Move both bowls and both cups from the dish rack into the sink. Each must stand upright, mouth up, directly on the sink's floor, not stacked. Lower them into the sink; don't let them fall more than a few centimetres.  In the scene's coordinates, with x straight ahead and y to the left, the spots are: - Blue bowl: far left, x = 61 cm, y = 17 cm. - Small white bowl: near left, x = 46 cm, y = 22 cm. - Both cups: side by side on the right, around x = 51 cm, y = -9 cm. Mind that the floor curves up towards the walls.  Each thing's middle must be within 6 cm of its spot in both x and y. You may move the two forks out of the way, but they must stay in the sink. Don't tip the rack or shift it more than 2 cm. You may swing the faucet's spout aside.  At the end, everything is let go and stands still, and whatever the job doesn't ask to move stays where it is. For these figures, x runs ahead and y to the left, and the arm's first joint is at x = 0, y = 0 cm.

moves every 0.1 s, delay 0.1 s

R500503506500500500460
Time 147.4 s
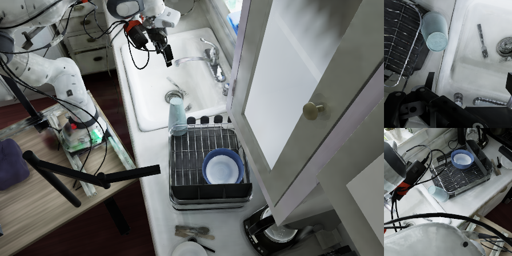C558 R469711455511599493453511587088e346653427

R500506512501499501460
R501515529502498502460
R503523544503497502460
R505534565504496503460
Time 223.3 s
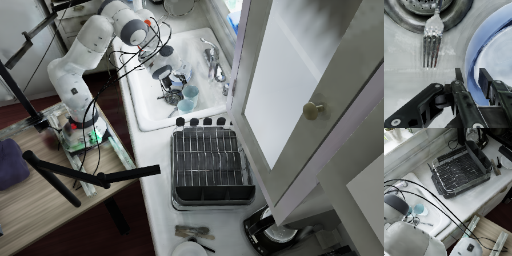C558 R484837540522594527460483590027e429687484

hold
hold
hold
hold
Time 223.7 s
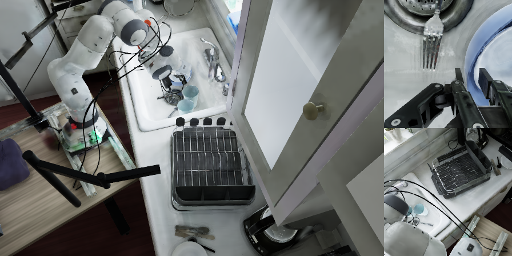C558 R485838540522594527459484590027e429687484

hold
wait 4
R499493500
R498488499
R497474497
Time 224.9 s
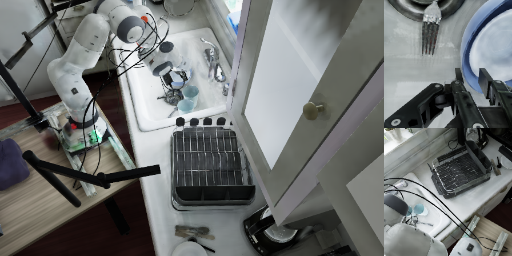C558 R486829541523593527460483590027e426682483

R478488496501521509500
R474496499502530511500
R472499502502536513500
R470500504503540514500
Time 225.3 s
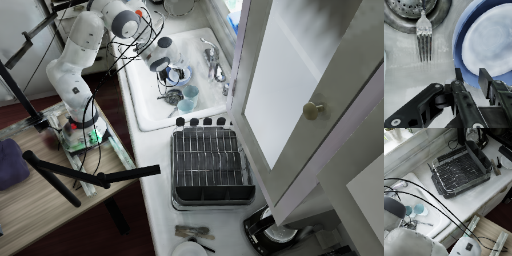C558 R482827541521594525479479596027e422678484

R471500504503542515500
R473499505503542515500
R475499505503542515500
R479499505503538513500
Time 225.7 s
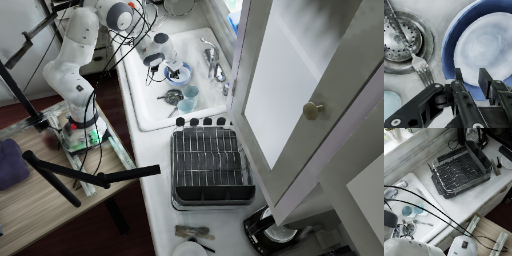C558 R473828544517597519525477594027e414677491

R481499505503533512500
R486499503502525509500
R489499501502519507500
R493498499502513505500
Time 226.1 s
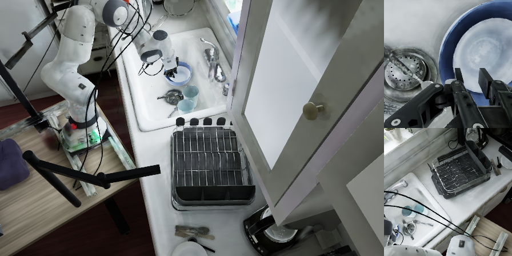C558 R469829546514597517551478583027e410677493

R494498499501508504500
R495498498501506503500
R495498499501504503500
R495498499501504503500
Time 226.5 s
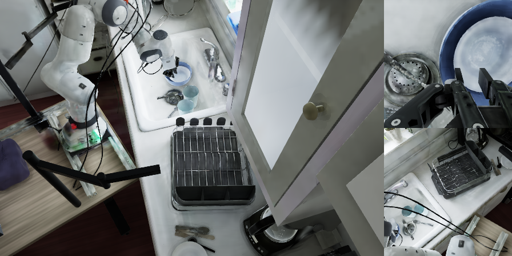C558 R469829546514598517554478581027e409677494

R495498500501504503500
R495498500501503502500
R496498501
R497499500
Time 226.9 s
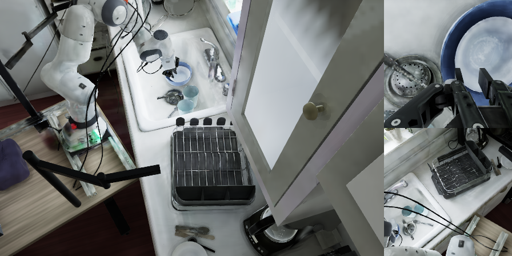C558 R468828546513598518557478579027e409676494

R498500500
hold
hold
hold
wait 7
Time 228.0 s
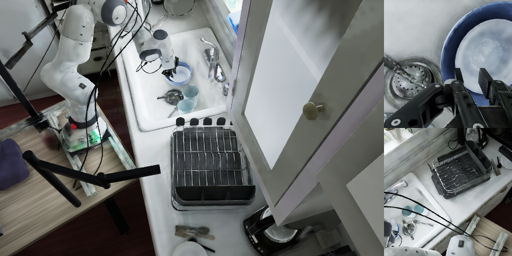C558 R468828546512598518558479579027e409677494

hold
R501505500
R501512500
R502521500
R503530500
R505537501
R507541502
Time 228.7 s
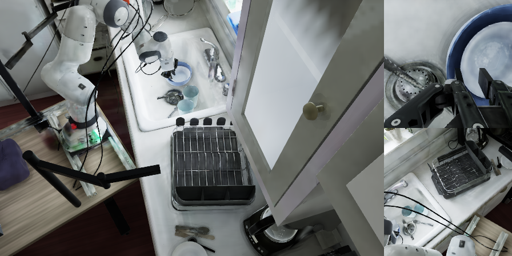C558 R466832545511598518558480579027e411678494

R509539504
R509536505
R508528505
R508520505
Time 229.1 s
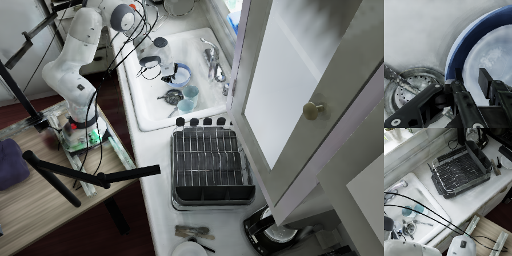C558 R466841544511598517558480579027e415684496

R508512506
R508508506
R507507505500499498474
R507508504500499498474
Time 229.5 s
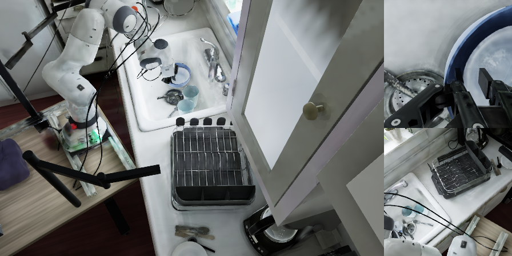C558 R466842545511598518558479579025e416686497

R506508503500499499476
R505507502500500499485
R504505502500500499493
R502505501500500499493
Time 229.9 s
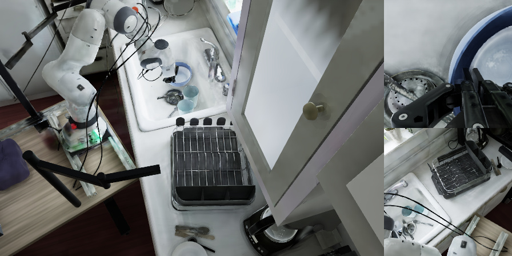C558 R467843545512598518557479579007e417687497

R502505501500500500493
R502505500
R501505500
R501505500
R501505500
R500499499501500499493
R498494498502500498493
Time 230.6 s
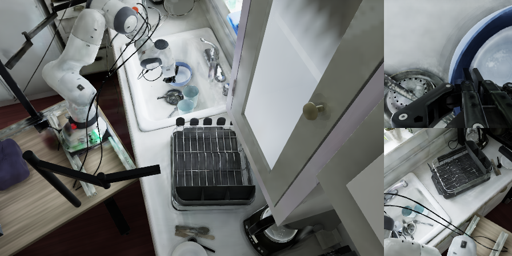C558 R468843545512598518557478579007e417687497

R496482496505499497493
R493470492506498496493
R494455490508491496494
R497441489508484497494
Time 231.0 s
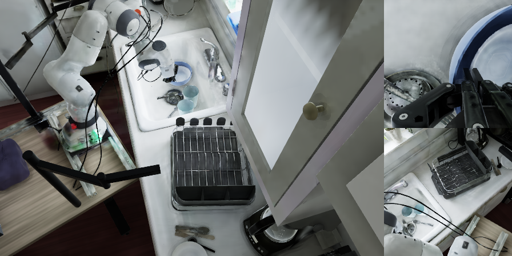C558 R468840546516596524555471579005e421685491

R499429488509477497495
R500422486509472496500
R492432483508469496500
R482447480507468497500
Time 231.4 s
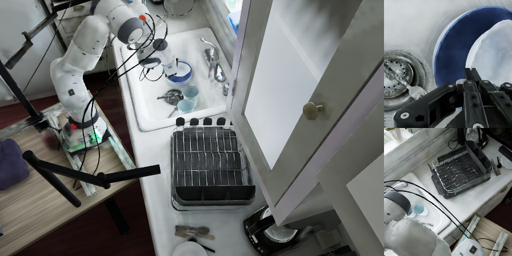C558 R471823547514591538535459584003e428678474

R464471478505463499498
R452489477504459501498
R443500477504454501498
R440506479505452502498
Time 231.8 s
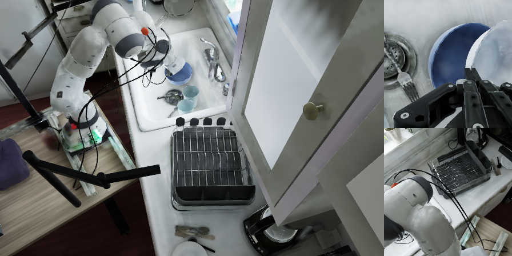C558 R464816543499588547502453588003e432674454

R442509481505453502498
R444510483505455502498
R452518485504463501498
R459525488503470501498
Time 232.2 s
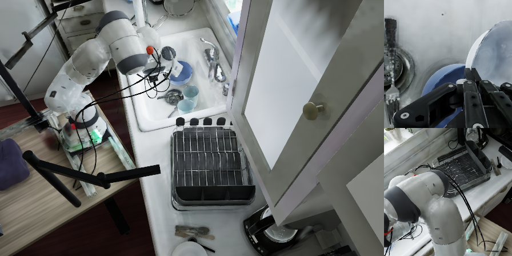C558 R452818540479585548466448578003e438679442

R469539490501479501498
R477550492500486502498
R484548493499491501498
R487542496498494501498
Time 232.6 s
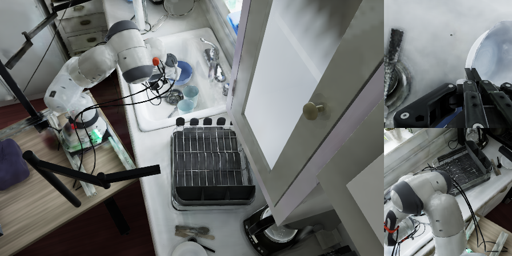C558 R446827538472584547456445571003e442686440

R490527499498495500498
R491515498498496499498
R493506497498496498498
R493502495497496498498
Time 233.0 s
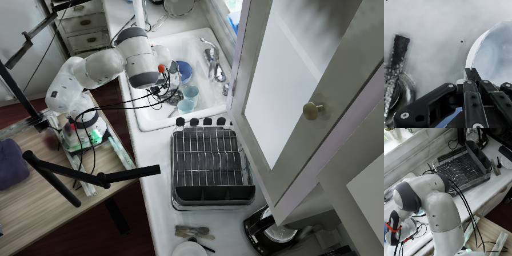C558 R446835539470583547456444570003e447694442

R492502494497496498498
R491502493497496499498
R492502493497497499498
R494500494497499500498
